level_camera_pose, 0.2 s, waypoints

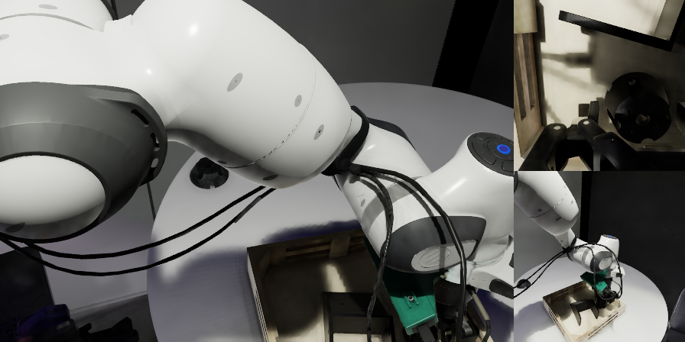R 247 726 406, 0 100 0, -22 0 98, 70. Camera 751, 0 71 71, 100 0 0
R562681352500600500478500598070

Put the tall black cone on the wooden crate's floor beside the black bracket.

R561672352499600500478500598070
